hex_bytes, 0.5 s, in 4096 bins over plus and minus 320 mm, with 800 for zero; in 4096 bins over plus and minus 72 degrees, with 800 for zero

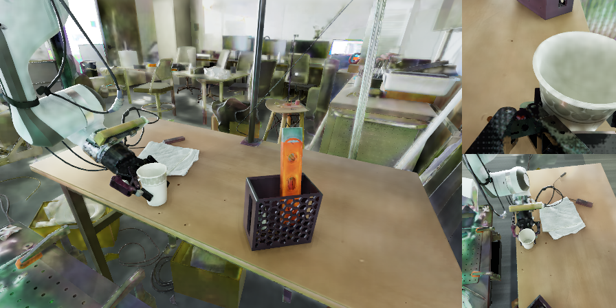R -184 363 494, 81 47 -35, -40 0 -92, 61. Camera 401, 1 45 89, 100 -2 0

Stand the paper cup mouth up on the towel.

8048008028008008004FB
